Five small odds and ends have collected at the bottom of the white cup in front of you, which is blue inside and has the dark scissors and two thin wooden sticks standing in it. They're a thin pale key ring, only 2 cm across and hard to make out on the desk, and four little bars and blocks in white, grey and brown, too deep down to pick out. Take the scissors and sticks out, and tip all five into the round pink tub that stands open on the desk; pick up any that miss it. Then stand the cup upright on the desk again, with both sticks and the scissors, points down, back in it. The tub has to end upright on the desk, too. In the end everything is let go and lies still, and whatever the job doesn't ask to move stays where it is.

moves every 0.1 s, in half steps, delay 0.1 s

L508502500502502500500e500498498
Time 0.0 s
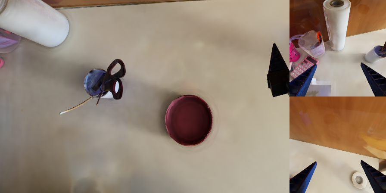C575 R529664285480556581597500525104e555638169 L370666264523557579596499473103e350640147

L528508501504510502500e498494496
L554518496508520504500e494490492
L576524491512528505500e493484486
L591532482514532503500e491480484
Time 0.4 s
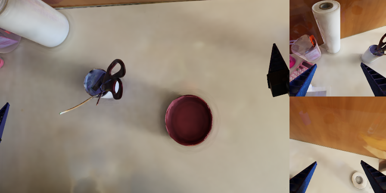C575 R529664285480556581597500525104e555638169 L380668264532552579592504461103e349639145

L599532472514532501500e491478482
L602532459514528499500e493476480
L596526452516526499500e493474480
L584522448514522497500e493476482
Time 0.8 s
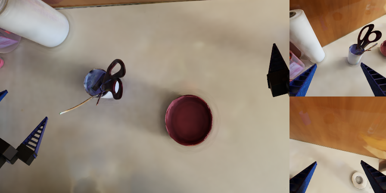C575 R529664285480556581597500525104e555638169 L401673258548542577581512443103e347634142

L566516451510516496500e495478484
L550512460506510496500e497484488
L529506475504506498500e498490492
L511504488e498494496
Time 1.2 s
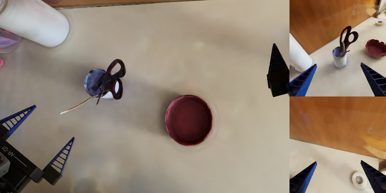C575 R529664285480556581597500525104e555638169 L411675250556536575576514437103e346631139

L502502496
hold
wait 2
R492504500498500502500e498502502
R470516497496502510500e492510506
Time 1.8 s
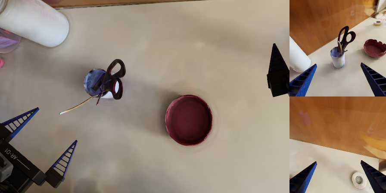C575 R529664285480556580597500524104e554639169 L412676250556536575576514437103e346631139

R440530491489504518500e479522511
R409540486485504525500e471532519
R383540483483504531500e463536524
R363540476478504535500e457538528
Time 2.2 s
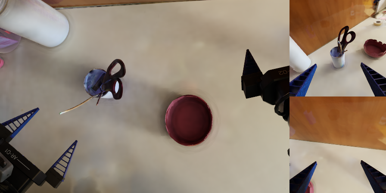C575 R512672283473560575596520519104e549644172 L412676249556536575576514437103e346631139

R347532471476502535500e450540534
R339522465476502535500e444538536
R338510461476502533500e442536533
R344500455479500531500e442530533
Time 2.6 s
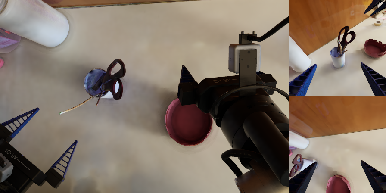C575 R484677277461564566589544510104e540651178 L412676249556536575576514437103e346631139

R354490453481500527500e445524532
R374486454481500521500e449520530
R396482461485498517500e457514526
R423484471491498514500e467510517
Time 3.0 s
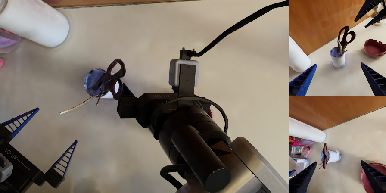C575 R454675267449565556579562500104e529656184 L412676249556536575576514437103e346631139

R455490480496500508500e482506507
R482496491e492502504
R496498498
hold
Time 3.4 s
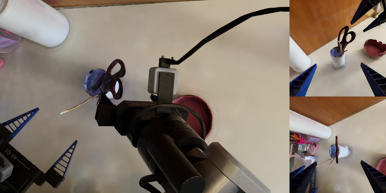C575 R449674264447564555577564499104e525657186 L412676249556536575576514437103e346631139

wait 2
R492506508500500500490
R485514517500500500490
R477526527500500500475
R470534533500500500480
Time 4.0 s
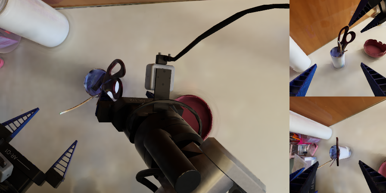C575 R446677267447564555576565499086e523657188 L412676249556536575576514437103e346631139

R468538535500500500470
R470538535500500500479e491494528
R477532529500500500479e501492528
R485526521500500500488
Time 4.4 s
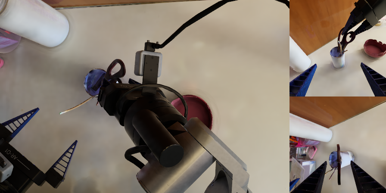C575 R440684274446563556576565500052e520657191 L412676249556536575576514437103e346631139

R493514512498500500460
R498506504498498500460
R498500500500498500468
R502502500500500500488
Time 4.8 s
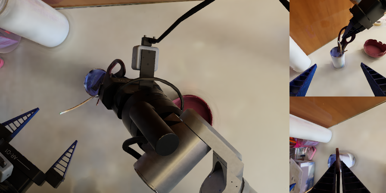C575 R438685275446564555576565499006e520657193 L412676249556536575576514437103e346631139

R502502502500502498495
R502502502500500498495
R500502498500500500495
R504490500
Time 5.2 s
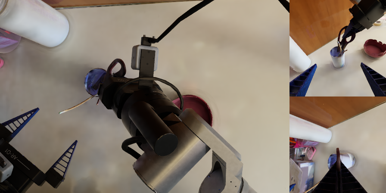C575 R439685276446564555576565500006e520657194 L412676249556536575576514437103e346631139

R506480500
R504450502502500496495
R500426502502500492495e504476554
R494400504505500486495e494464582
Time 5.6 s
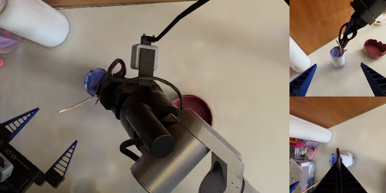C575 R440677275449566555578563498006e519654200 L412676249556536575576514437103e346631139

R492394502505498480495
R486388501505496480495
R484388501505498482495
R500394510505496486495e492416592
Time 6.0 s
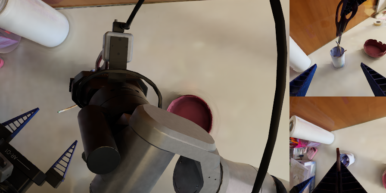C575 R439657275459572556587550499006e516644217 L412676249556536575576514437103e346631139

R513402515504490490495e520408579
R533430528504492494495
R527452523502492500495
R517478513e528472511
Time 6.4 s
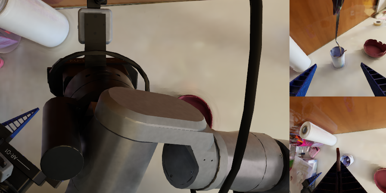C575 R443642278458573553588546506006e517631228 L412676249556536575576514437103e346631139

R506490506e518480509
hold
hold
hold
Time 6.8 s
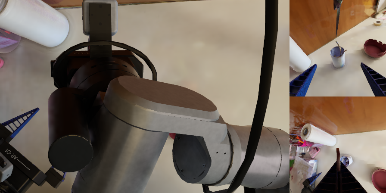C575 R444641279458573553588546506006e521630228 L412676249556536575576514437103e346631139

R508504504e506504496
R533520516496500504495e525516481
R571540531492504510495e550534458
R608556541489510514495e567544435
R638566542491512514495e576544417
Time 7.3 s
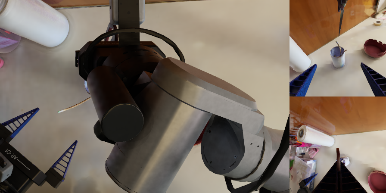C575 R453646283455573551586550505006e527633223 L412676249556536575576514437103e346631139

R660570537497514512495e578538405
R669566526502518508495e573528401
R662556513504518502495e560516409
R634540506504514500495e545506428
